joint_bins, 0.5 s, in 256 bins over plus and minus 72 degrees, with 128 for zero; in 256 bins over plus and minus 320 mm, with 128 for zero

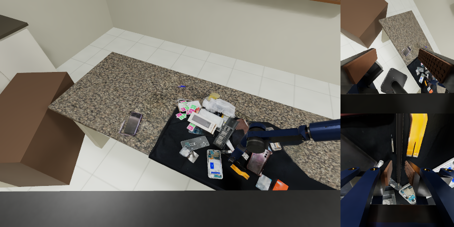R joints -47 59 -78 -122 -44 22, 358 -352 22, 0 0 -100, -72 69 0, 27. L joints -98 -64 -143 98 -148 136, 252 526 623, 59 -1 -81, 46 -81 35, 75. Torso joints 298. Base. Camera 25 -2 914, 59 0 -81, 0 -100 0

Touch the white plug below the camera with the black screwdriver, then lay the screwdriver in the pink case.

128 129 129 128 128 128 0 128 128 128 128 128 128 255 128 128 128 128
